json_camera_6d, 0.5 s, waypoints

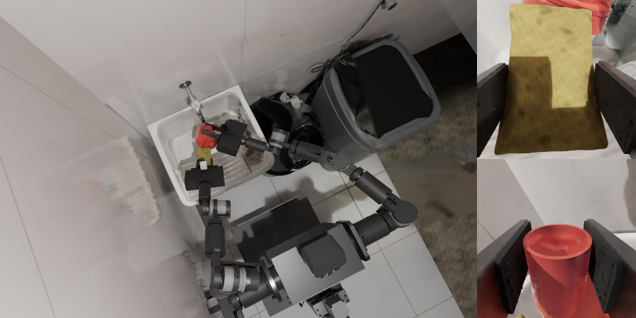R -136 -128 1309, -95 -31 9, 30 -73 61, 32. L -148 16 1354, -9 -53 84, 99 -13 2, 54. Camera 1394, 0 -18 -98
{"right": {"position": [-0.136, -0.128, 1.309], "rotation": [0.128, -0.605, -0.786, 0.296, -0.733, 0.612], "gripper": 0.032}, "left": {"position": [-0.148, 0.016, 1.354], "rotation": [-0.095, -0.838, -0.537, 0.992, -0.127, 0.023], "gripper": 0.054}}

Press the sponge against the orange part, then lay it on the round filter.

{"right": {"position": [-0.137, -0.123, 1.311], "rotation": [0.125, -0.615, -0.779, 0.291, -0.728, 0.621], "gripper": 0.015}, "left": {"position": [-0.160, 0.067, 1.285], "rotation": [-0.128, -0.843, -0.522, 0.985, -0.171, 0.036], "gripper": 0.047}}
